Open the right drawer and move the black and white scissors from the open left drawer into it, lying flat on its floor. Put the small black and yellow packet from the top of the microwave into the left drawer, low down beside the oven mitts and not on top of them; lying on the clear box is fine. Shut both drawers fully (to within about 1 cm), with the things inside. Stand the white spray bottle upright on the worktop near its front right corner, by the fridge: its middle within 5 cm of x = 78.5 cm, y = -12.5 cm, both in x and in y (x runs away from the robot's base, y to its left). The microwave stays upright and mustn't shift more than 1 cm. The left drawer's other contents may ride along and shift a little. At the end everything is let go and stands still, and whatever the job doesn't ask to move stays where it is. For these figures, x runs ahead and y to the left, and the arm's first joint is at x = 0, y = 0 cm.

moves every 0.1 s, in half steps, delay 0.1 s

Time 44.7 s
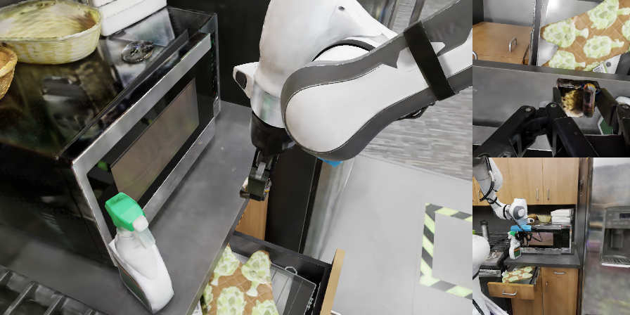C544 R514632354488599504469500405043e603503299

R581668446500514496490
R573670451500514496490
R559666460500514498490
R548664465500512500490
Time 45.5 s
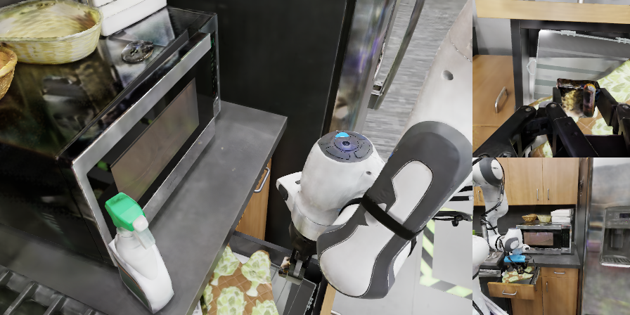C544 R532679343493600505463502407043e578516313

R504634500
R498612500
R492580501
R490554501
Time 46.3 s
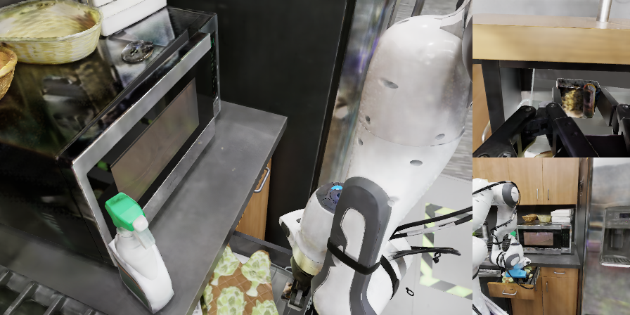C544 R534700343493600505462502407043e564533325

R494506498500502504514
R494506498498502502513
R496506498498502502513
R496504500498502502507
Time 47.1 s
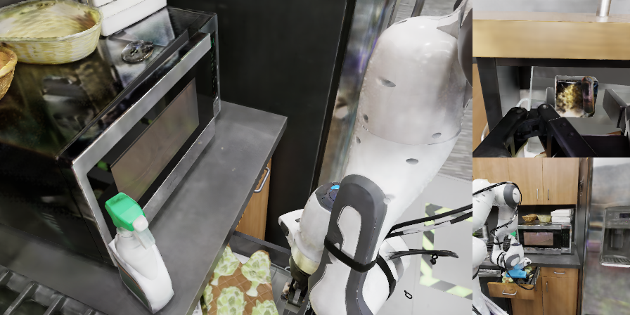C544 R533700343492600504460501408055e566532325

R506370494488510497500
R511356489488512497500
R519376485490510497500
R527402480492510495500
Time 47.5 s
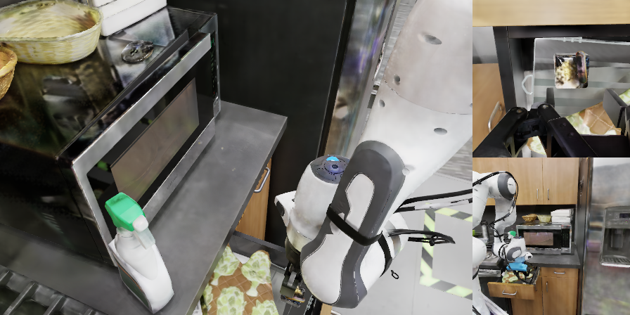C544 R530683345492600500457496410055e574521320

R527436478494508494500
R525462478496508496500
R523478480496506496500
R521486481496506496500
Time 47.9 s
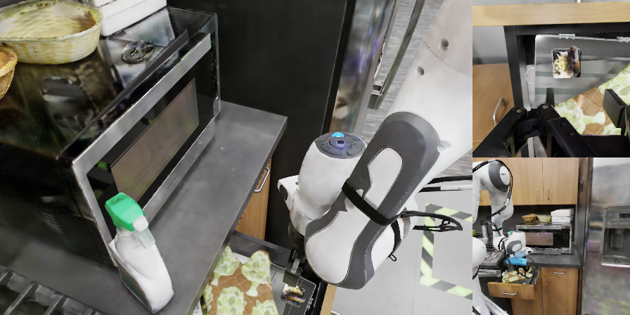C544 R531679344492600499457496410055e580516317

R517486483496506496500
R515486485498506496500
R511486487498506498500
R507486489
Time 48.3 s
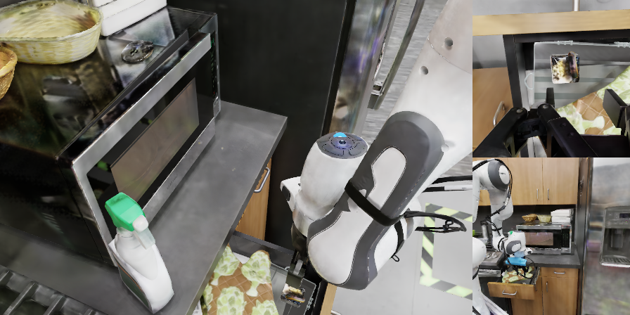C544 R533678343494600498455495411055e580515316

R504490494
R502494496
hold
hold
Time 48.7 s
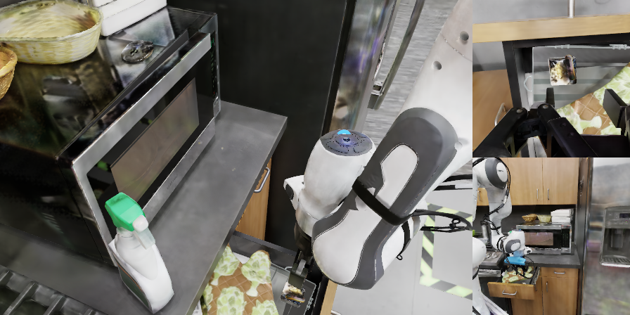C544 R534676342494600498454495411055e582514315

R498506500
R496506500
R496506500
R496506500
R498506502
R498506502
R498506502
R512502501494506496495
R528500500488514495495
R568492497471530490483
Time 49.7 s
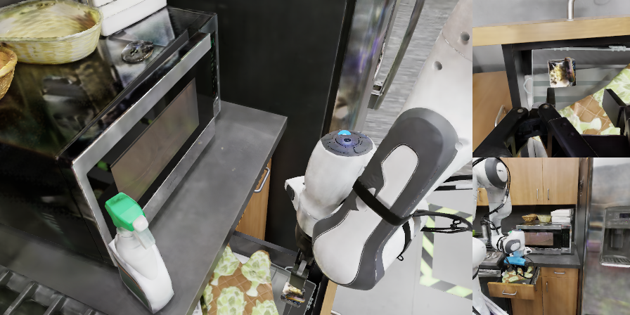C544 R535677341495600496452494413050e583514316

R600482497457544487487
R626472499447554486475
R638462503441558486485
R632466501441560490474
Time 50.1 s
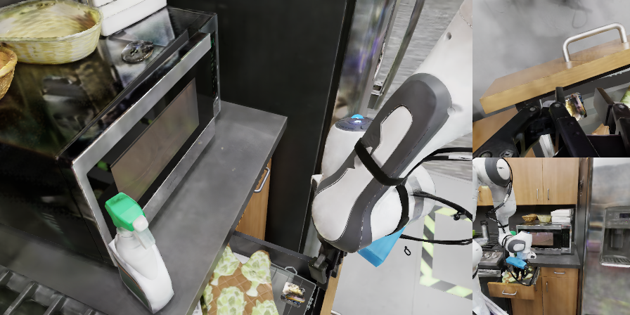C544 R552676339500596472429480433028e590512320

R622476502443560494483
R595504512450564507485
R569532519455566519495
R542566527462570531493
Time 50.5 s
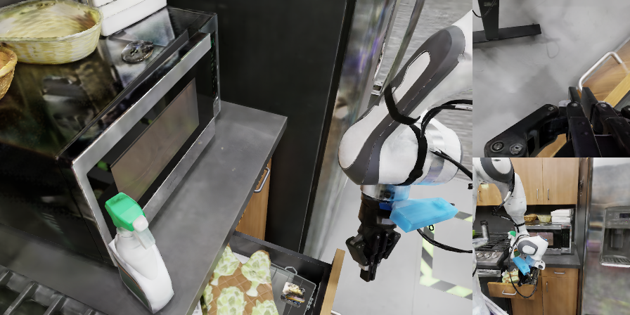C544 R568674339486585449411467468005e598514328

R526592534467572538500
R517610541469574544500
R513618545471574546500
R505618546475570544500
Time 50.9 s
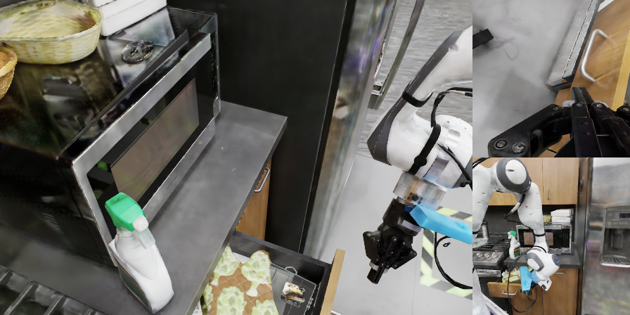C544 R571685342451571449415449510003e607526345

R499618546479566542500
R474606536486548531490
R452594527491530521496
R435568522497514512497
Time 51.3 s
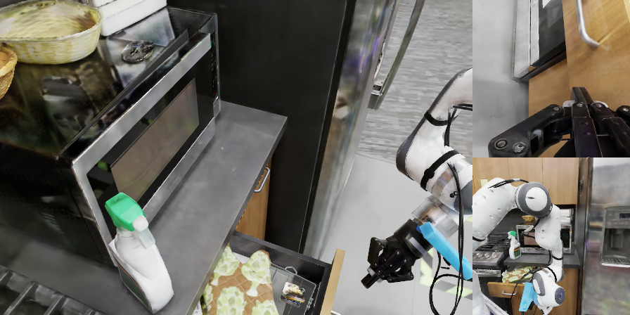C544 R569701347426555461433438540000e617545362

R427544521500502506500
R428524527502498504500
R432516533
R413514546506500506500
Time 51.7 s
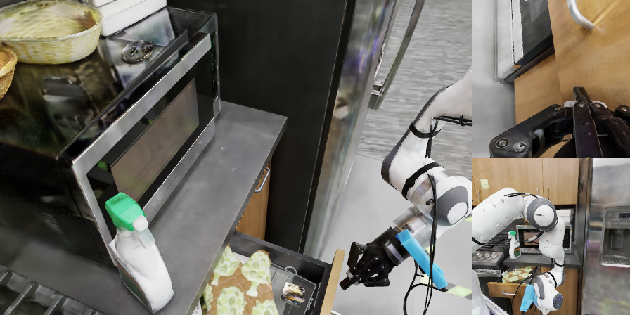C544 R559704349424552462435435540000e617552365

R500500500500500500500
R500500500
R510500495
R510500495
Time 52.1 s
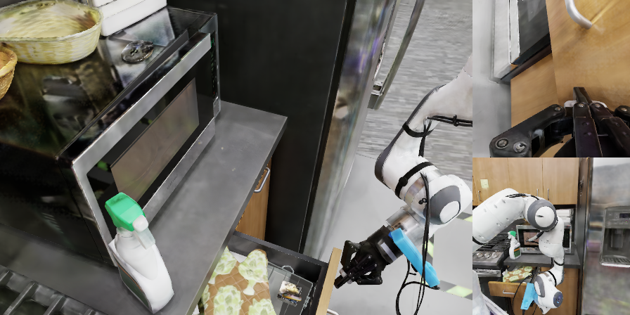C544 R557704350424552462435435540000e615553365

R496500502
R482500507
R440502528502502504500
R395504547505504510500
R352504568507506516500
R321506584509506519500
R304508593512508523500
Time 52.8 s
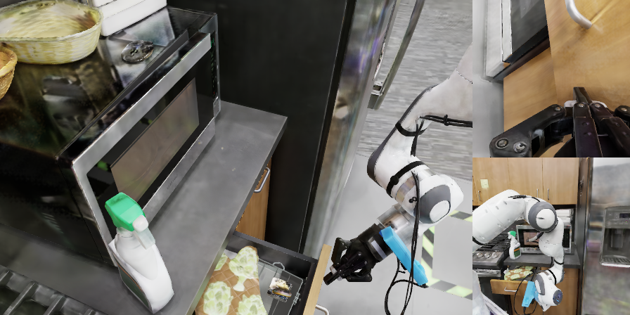C544 R544704355421549464439431539000e612557366

R298510598512508523500
R298510600512510525500
R300512600512510525500
R304512599512512523500
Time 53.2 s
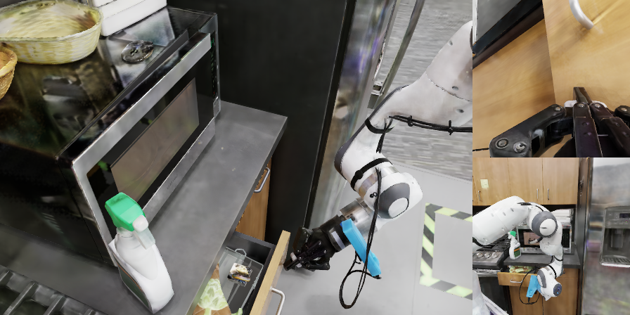C544 R524704364416543467447424537000e606563367

R308514599510512523500
R339514587507510518500
R367514575505508512500
R396512563503508508500
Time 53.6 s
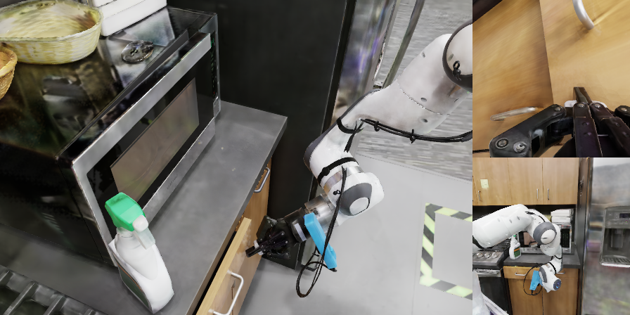C544 R501705374411536471455418535000e599572368

R416512556502508504500
R433512549500506502500
R443512544500506500500
R457512539
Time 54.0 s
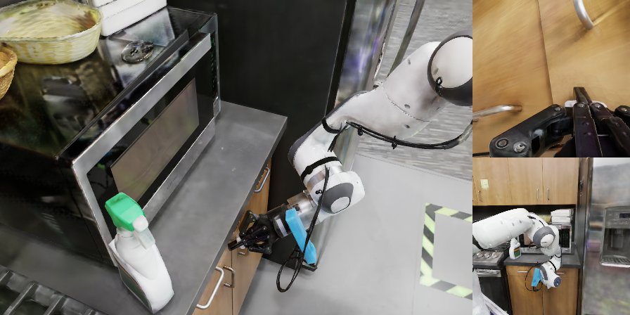C544 R495705376411535472457417535000e596575367

R466512534
R470512532
R470512532
R470512532
R470512532
R470512532
R470512532
R470512532
R470512532
R470512532
R470512532
R470512532
R470512532
R470512532
R470512532
R470512532
R500500500500500500500
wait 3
R514498495
R529494490
R565488478500500500514
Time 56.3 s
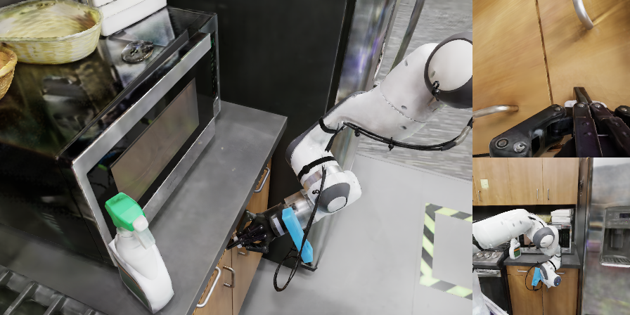C544 R494705377411535472457417535000e596576367

R598480467500500500506
R614452462510494495510
R618424464517490491500
R592374470535478478512
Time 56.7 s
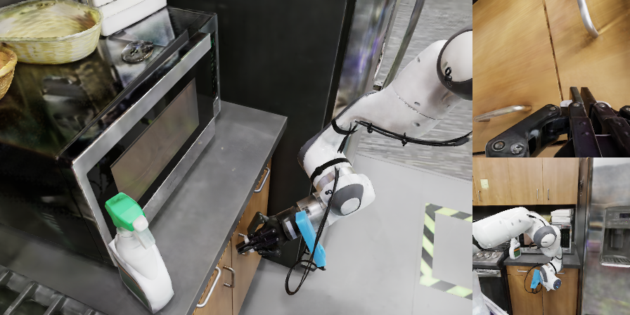C544 R506701374411536473456417534013e601565366

R568334475548468467507
R551306477559460454512
R542292473567456447507
R538292465566454445511
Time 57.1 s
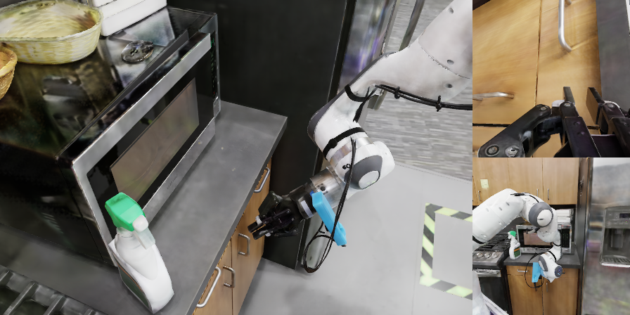C544 R509680375419552472444418509027e601543356

R538298463564458446506
R525308460561464448511
R513318459559468452507
R489328453555472458510
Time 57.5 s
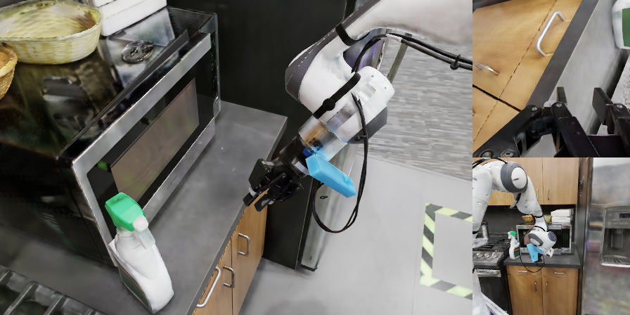C544 R508651370439576475429435473039e597516330

R468336448552476462506
R450342447550478465510
R440344448548480467506
R433346452546480471510
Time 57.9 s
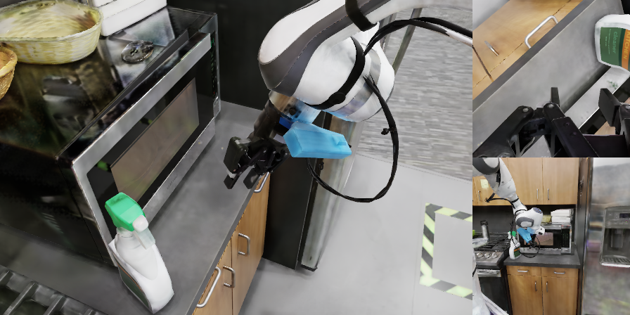C544 R497624360459591489425460447052e599505305

R423344455546480473505
R419344457542480473510
R415346460540480473505
R411372456534482476508
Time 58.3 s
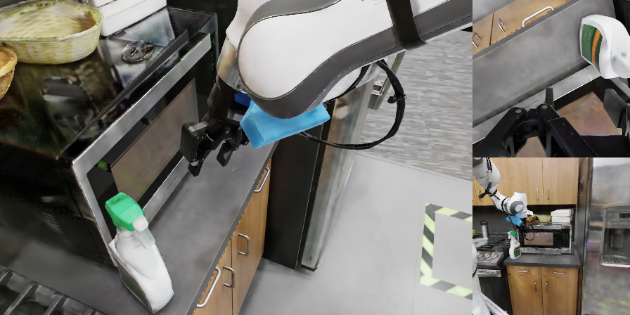C544 R485605352470595504428480434061e601503295

R408398450531486480500
R404450440523490484500
R399492431517492487500
R403522434509494489500
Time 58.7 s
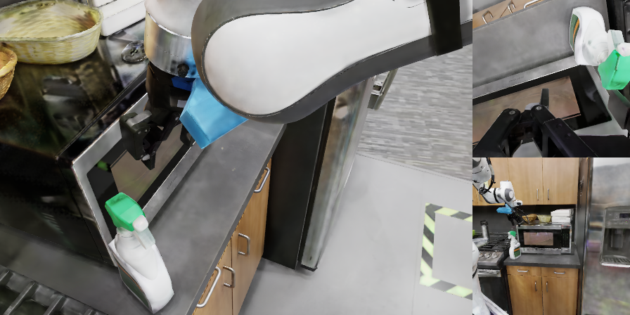C544 R471593339478596517432497427065e597504296

R410534444505496492500
R429528465504498494500
R445518482
R464506498
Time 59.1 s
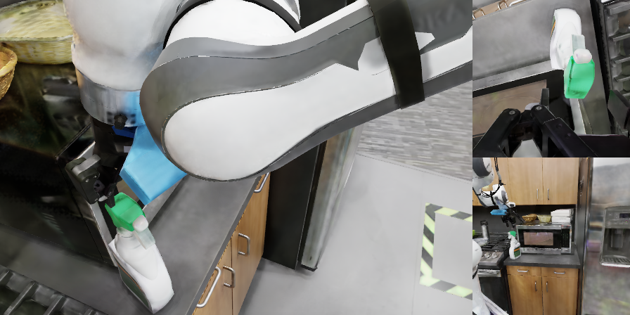C544 R463598331480596517433499425065e591506300

R478498507
R487494511
R491492513
R493492511
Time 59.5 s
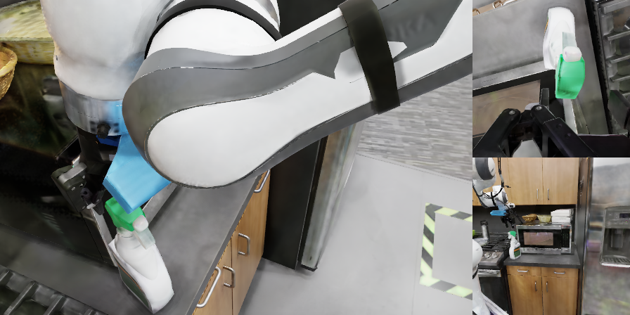C544 R461598330480597516433499426065e589507303

R493494511
R495496508
R494498504
R496500502
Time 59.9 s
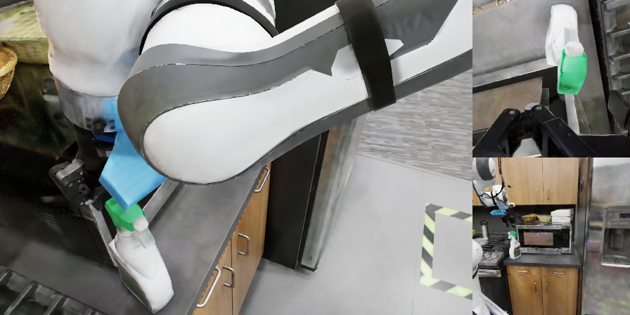C544 R460597332481596518433501426065e588508303

hold
hold
hold
hold
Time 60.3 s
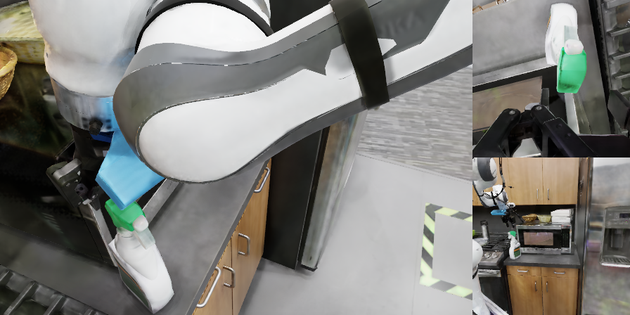C544 R460598332481596518433501426065e587508304

hold
R500514504
R498528506
R491558513
R485584519502500502500
R481590519
R481588515
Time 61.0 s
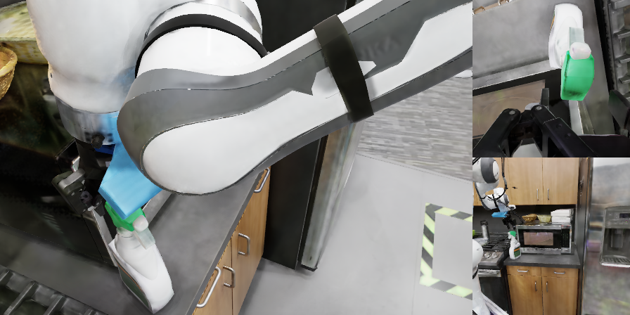C544 R459606334483597520433503426065e585510307

R485566509
R486544507500498506500
R490522503500498506500
R494508500500498506500
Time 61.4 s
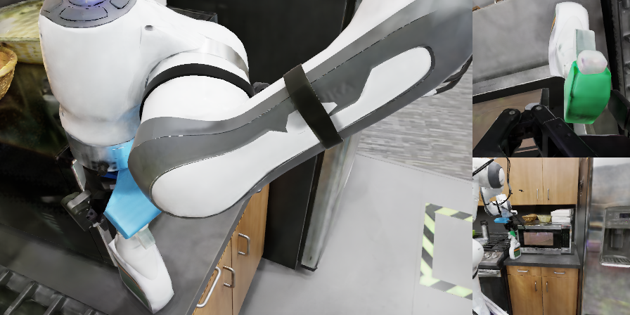C544 R458615335483597519433503426065e581513310

R496502500500500506500
R496500500500500506500
R496502500500500506460
R496502502500500506460
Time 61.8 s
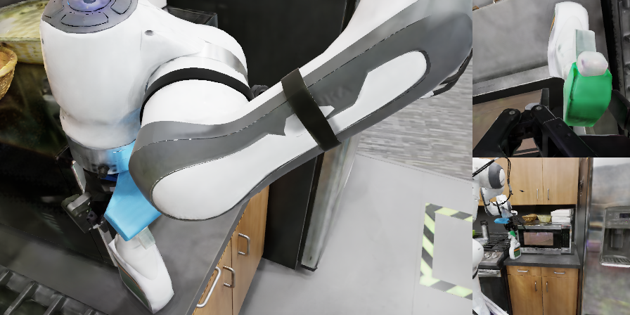C544 R457615335483597519433502426061e581513311

R498504502500500504460
R502504500500500502460
R504504500500500502460
R504502498500500502466
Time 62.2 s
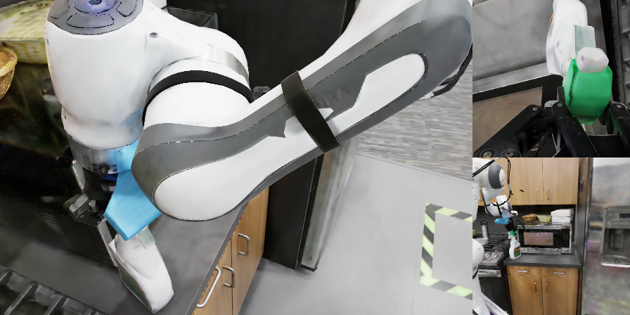C544 R456615336481596519433501426027e581513311

R504492498500500502473
R504482498500500502474
R516462497500500500474
R526442498
